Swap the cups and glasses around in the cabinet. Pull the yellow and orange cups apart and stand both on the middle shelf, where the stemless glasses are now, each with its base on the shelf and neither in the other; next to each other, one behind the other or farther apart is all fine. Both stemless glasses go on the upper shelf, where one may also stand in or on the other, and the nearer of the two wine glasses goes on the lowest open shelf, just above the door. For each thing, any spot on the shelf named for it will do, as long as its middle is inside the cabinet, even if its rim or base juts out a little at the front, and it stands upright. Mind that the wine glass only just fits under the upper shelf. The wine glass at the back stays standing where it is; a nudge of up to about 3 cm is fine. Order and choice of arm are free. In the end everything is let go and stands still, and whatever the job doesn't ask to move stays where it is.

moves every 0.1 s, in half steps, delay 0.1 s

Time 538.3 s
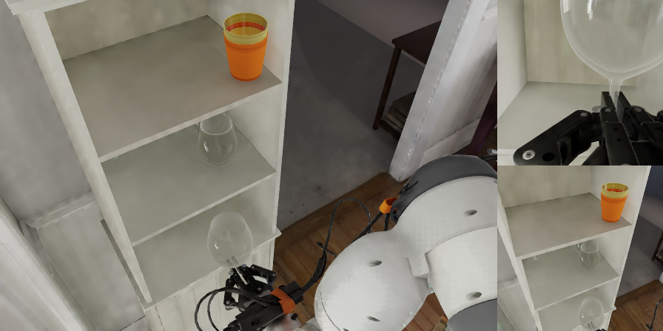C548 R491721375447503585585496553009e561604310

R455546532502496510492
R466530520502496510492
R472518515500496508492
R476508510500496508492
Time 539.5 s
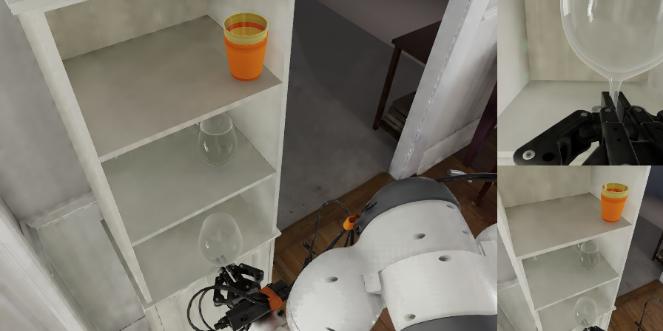C548 R484728380446500584584500554008e552613310

R500498497
R501496496
R503498497
R503498497
R503498497
R503498497
R503498497
R503498497
R501504499
R500508500
R499512504499500499492
R499516507
R493516513496500499492
R489514520
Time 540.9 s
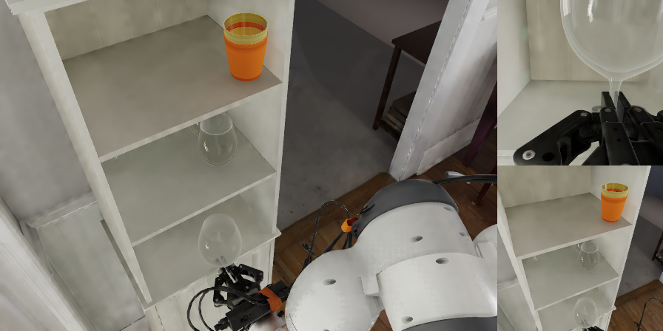C548 R484728380446500584584499554009e552614310

R483512526
R482512533494502497492
R478514537493502496492
R478514540493502496492
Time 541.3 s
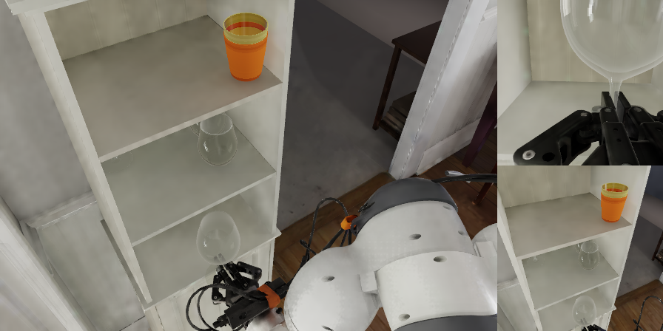C548 R483728382445500583583499555009e552614311

R474514544493502496492
R471512547496502496492
R468512550496502496492
R467514551496502496492
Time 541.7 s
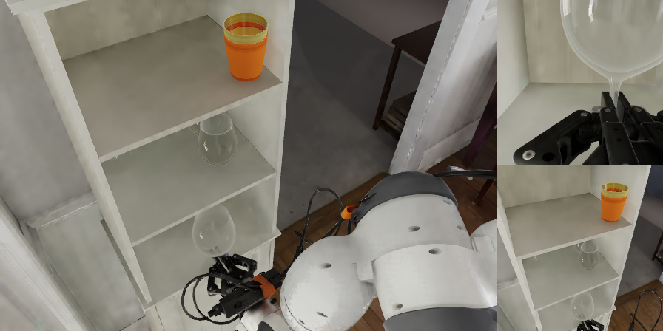C548 R480728387445501583583500555009e551614313

R465516553497502494492
R464514554497502494492
R463514553
R464514551
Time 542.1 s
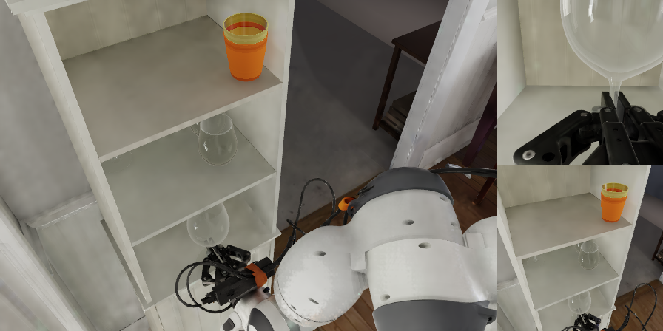C548 R476728393445502583583501555009e550615316

R471512539
R479512527
R486512517
R489510511
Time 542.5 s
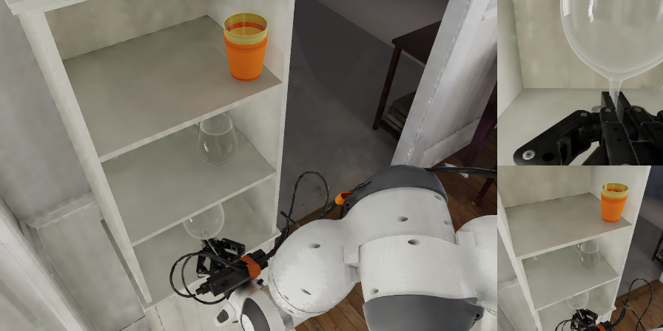C548 R474728397445502584584502555009e549617318

R490510510500502494492
R493510510
R497510509
R500508506
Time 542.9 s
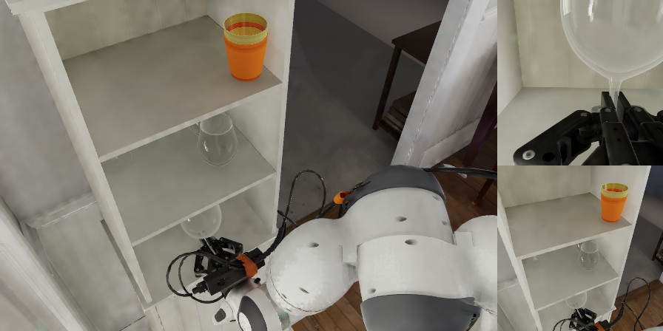C548 R472729398446503584584500554009e548617318

R501504501
hold
hold
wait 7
R503500497500500500540
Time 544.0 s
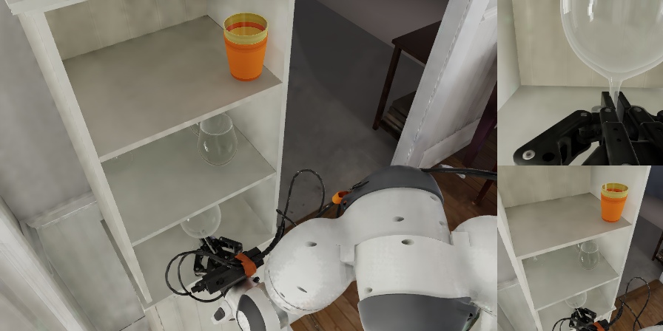C548 R472730399446503584584499554009e548618319

R503500497500500500540
R503500497500500500540
R503500497500500500540
R503500497500500500540
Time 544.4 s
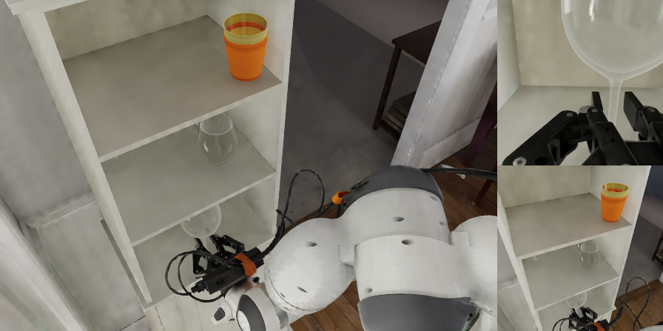C548 R472730399446503584584499554033e548618319

R501500499500500500540
R503500500500500500540
R503500500500500500533
R503500500500500500524
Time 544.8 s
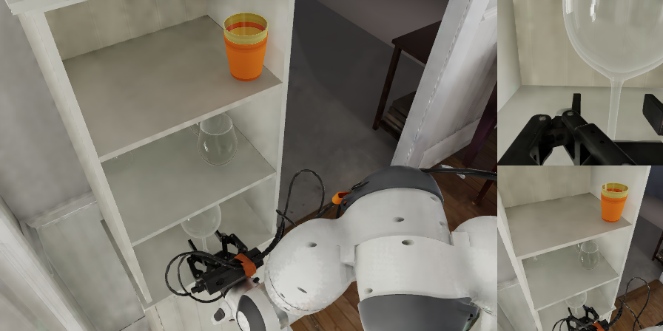C548 R472730398446503584584499554068e548618319

R503500500500500500516
R501500499500500500507
hold
hold
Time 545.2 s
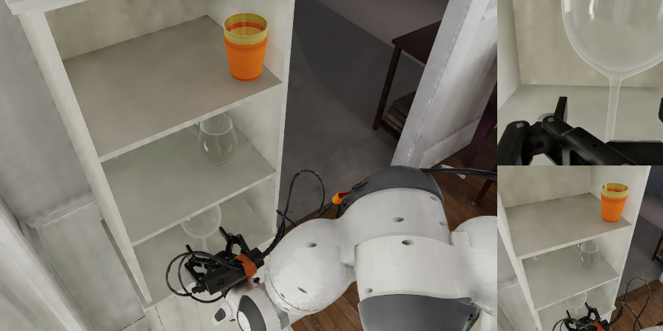C548 R472730398446503584584499554088e548618319

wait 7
R517496486
R531492471
R549488444
R558482423
R557460424497504503500
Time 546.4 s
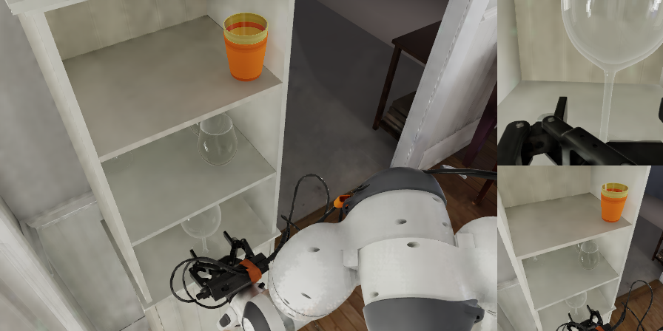C548 R475730395446504584584498554088e549617317

R551440436497506503500
R546398455497512503500
R543364472499518501500
R545336480500522500500
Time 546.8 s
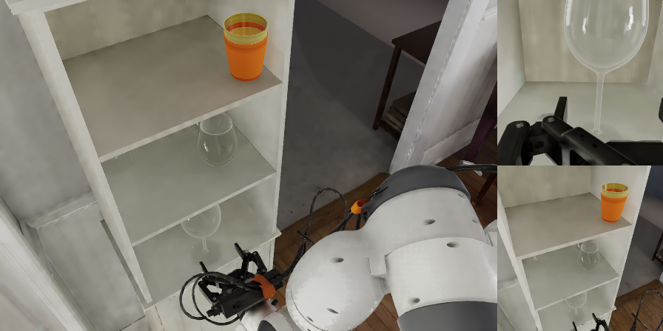C548 R483723384449503586586499551088e556609313

R548320482497524500500
R544314498496526499500
R538312512496528499500
R525322543496530499500
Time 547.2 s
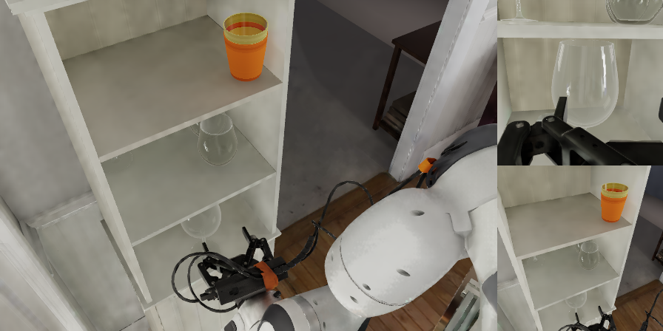C548 R487700382460503592592500540088e573595316

R511334566496530499500
R500354586496530499500
R489366598496532499500
R483396584496526499500
